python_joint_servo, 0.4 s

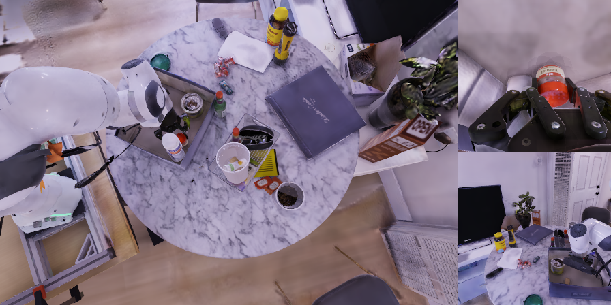R joints -26 34 35 -134 -75 133 153, 448 24 44, 4 -44 -90, 99 15 -3, 44. Camera 500 -288 942, 10 20 -98, 90 -44 0
arm.servo_j([-0.446, 0.587, 0.616, -2.343, -1.304, 2.315, 2.669])
arm.gripper.move(0.044)

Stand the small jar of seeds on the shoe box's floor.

arm.servo_j([-0.417, 0.597, 0.602, -2.330, -1.322, 2.344, 2.696])
arm.gripper.move(0.003)
